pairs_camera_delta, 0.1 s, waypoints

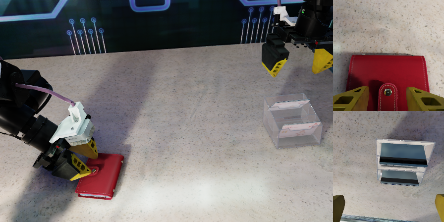R 273 -85 584, -2 77 64, 99 -9 14, 95. L -160 107 568, 72 58 39, -11 65 -75, 41. Camera 495, -4 -75 -66

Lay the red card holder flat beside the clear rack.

R: position x=+17 y=-48 z=+6 rotation rx=+8.3 ry=+4.6 rz=+0.9 grip=+1 | L: position x=+0 y=+0 z=+0 rotation rx=-0.2 ry=-0.1 rz=+0.0 grip=+1
